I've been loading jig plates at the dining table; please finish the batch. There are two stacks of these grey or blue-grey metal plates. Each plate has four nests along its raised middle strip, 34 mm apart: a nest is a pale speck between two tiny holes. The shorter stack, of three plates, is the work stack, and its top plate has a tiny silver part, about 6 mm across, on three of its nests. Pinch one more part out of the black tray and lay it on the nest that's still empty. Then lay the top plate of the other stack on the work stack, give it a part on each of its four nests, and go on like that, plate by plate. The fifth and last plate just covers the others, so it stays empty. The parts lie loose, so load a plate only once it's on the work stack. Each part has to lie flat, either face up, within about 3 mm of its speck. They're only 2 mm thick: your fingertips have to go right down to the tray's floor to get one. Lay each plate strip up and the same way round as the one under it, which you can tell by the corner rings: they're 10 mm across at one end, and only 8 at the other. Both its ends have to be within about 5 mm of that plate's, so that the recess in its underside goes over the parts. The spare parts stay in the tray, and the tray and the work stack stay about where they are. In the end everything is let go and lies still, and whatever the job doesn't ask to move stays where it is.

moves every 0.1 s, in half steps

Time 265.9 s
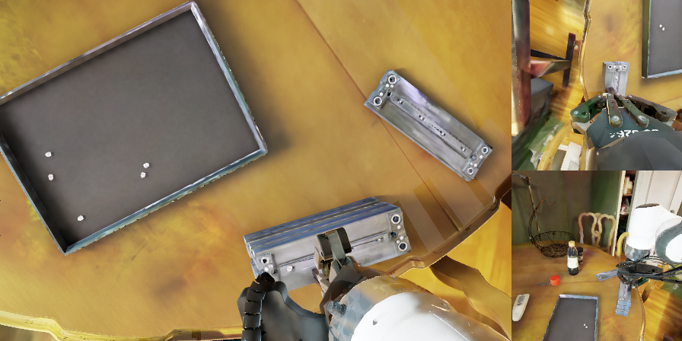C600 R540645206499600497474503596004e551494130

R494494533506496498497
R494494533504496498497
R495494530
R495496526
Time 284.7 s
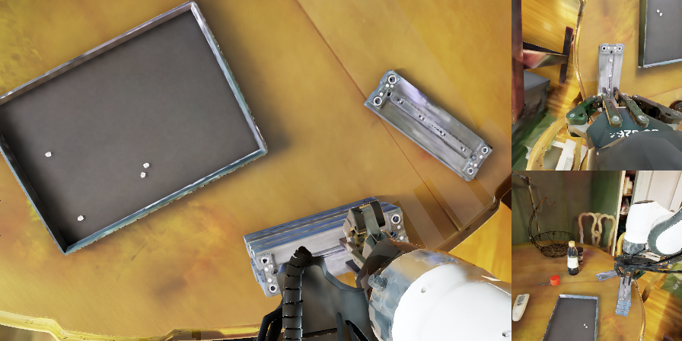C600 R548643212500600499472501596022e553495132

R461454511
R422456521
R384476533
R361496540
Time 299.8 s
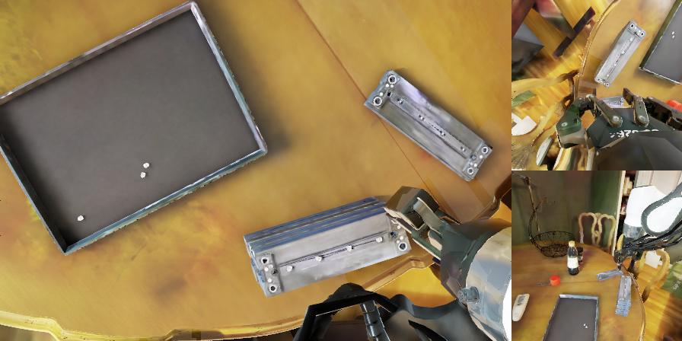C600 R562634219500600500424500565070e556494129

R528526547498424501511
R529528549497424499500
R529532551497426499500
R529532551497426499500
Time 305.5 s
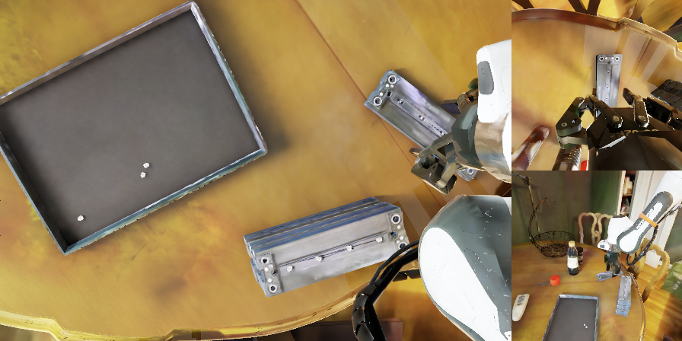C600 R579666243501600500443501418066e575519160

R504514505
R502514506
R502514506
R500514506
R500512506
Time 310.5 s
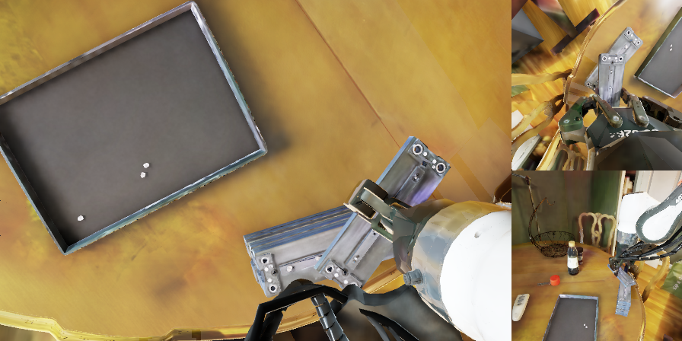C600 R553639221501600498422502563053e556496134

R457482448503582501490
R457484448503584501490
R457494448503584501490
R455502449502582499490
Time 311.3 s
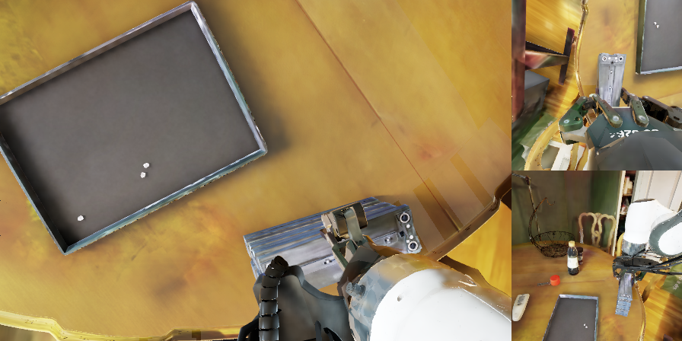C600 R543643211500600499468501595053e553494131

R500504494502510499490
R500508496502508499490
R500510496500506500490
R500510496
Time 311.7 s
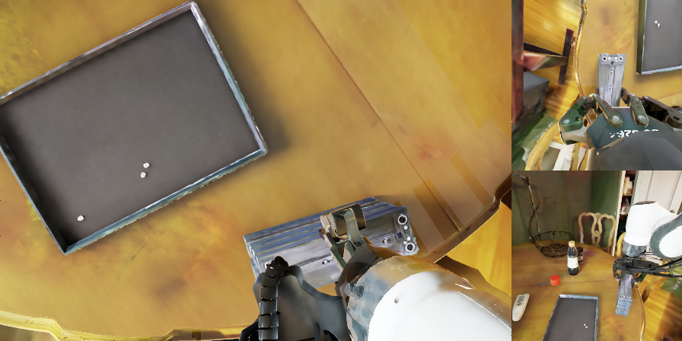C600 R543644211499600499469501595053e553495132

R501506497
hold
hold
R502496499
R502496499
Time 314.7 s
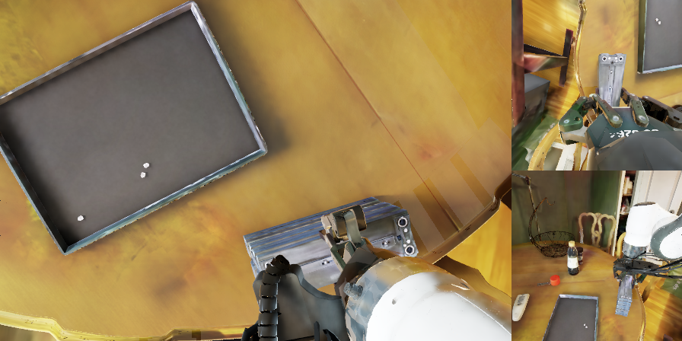C600 R543645210500600499471501596053e553495132

R500500500500500500515
R500500500500500500515
R500500500500500500515
R500502500500500500507
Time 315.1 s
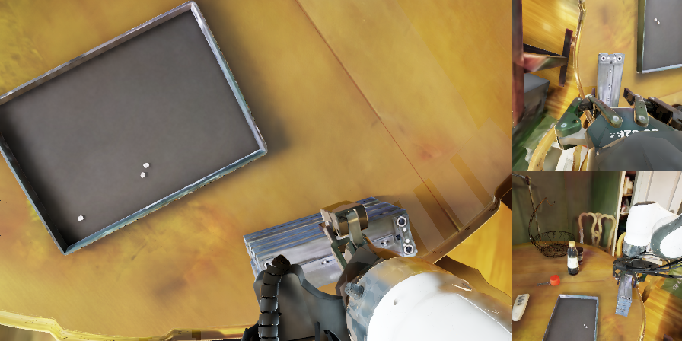C600 R544644211500600500471500596068e553495132

R499506498
R499506498
R499506498
R500506500
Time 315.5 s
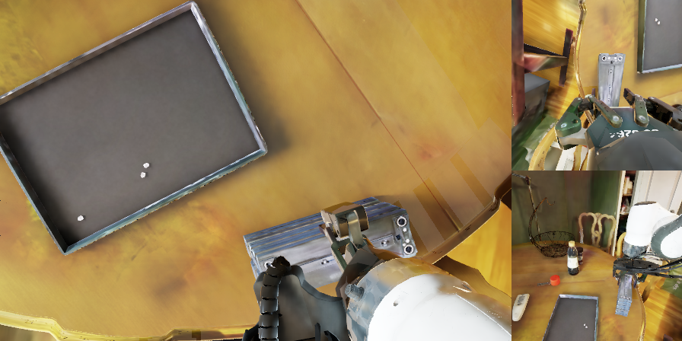C600 R544644210500600499471501596068e553495131

R498506501
R498504501
R499504503
R499494503
R499484503
R499466503
R499448503
R497416503500500500507
R495390504501500502507
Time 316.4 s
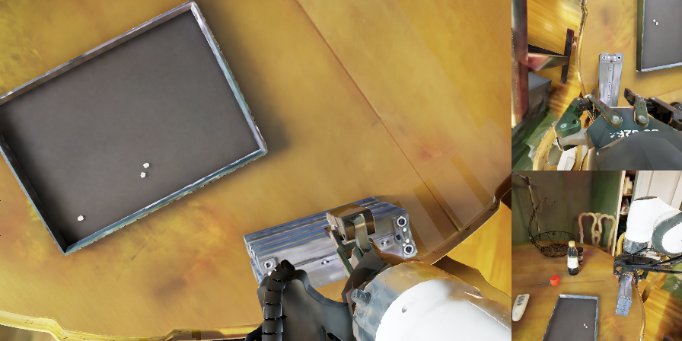C600 R544639210501600499472502596073e552493127

R495382504501500502505
R494384502
R493418499
R491450499
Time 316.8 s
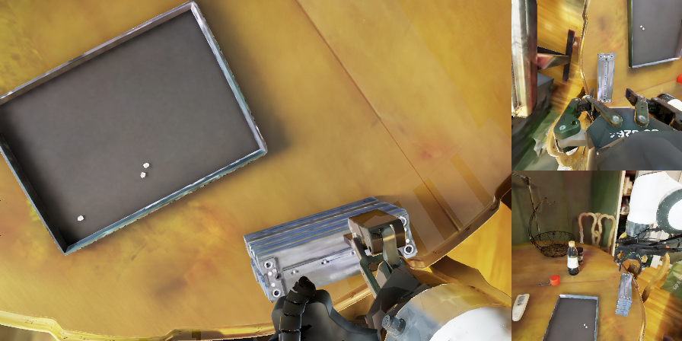C600 R545625211502600499473501596076e551490116

R491478499
R491492499500498504500
R491496499500498506500
R491496499500498506500
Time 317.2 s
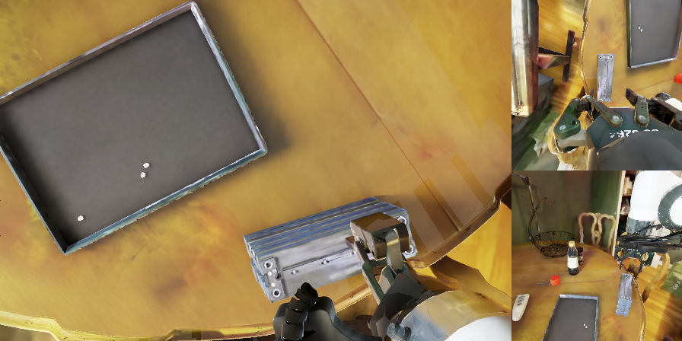C600 R544623211501600500473501596076e551490114

R494496500
R496496500
R498496501
hold
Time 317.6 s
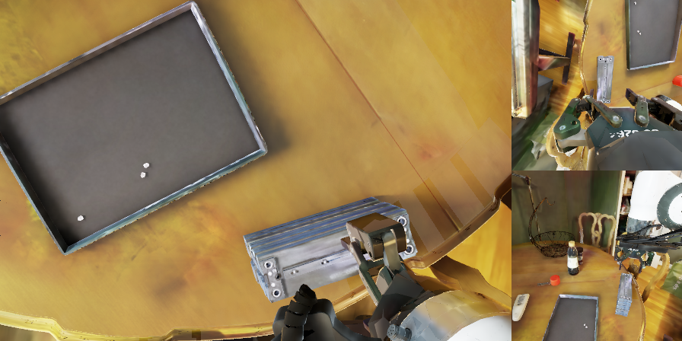C600 R543623210500600499472500596076e551490114

hold
hold
hold
hold
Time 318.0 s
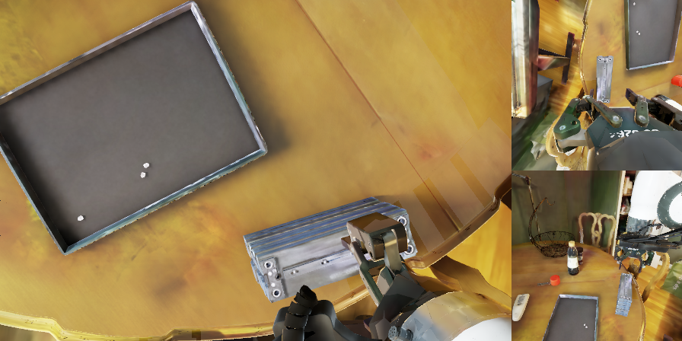C600 R543623211500600500472500596076e551490114

hold
hold
hold
hold
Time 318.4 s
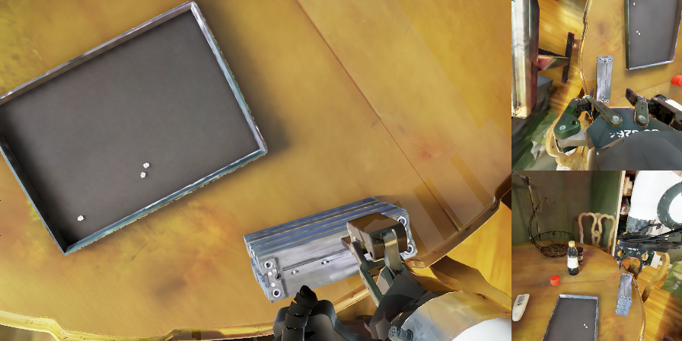C600 R543623211500600500472500596076e551490114

hold
hold
hold
hold
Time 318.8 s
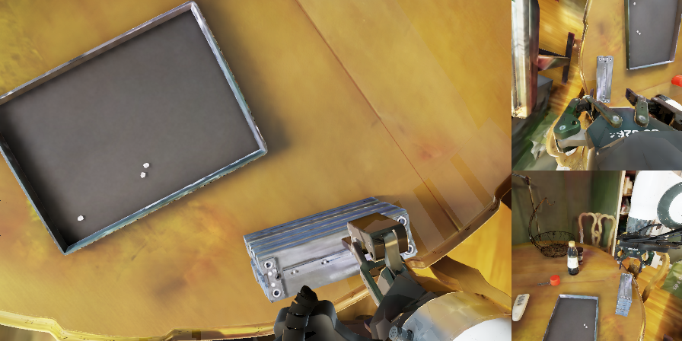C600 R543623211500600500472500596076e551490114

hold
hold
hold
hold
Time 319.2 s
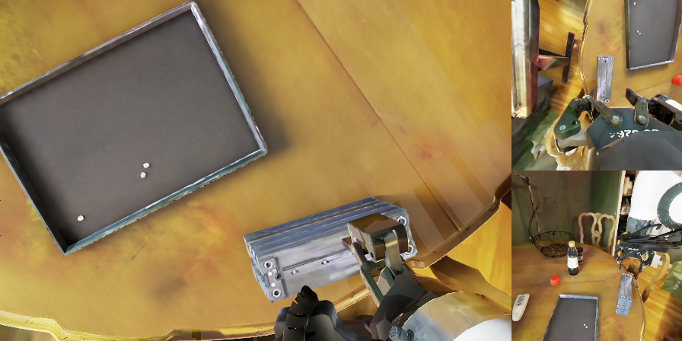C600 R543623211500600500472500596076e551490114

done
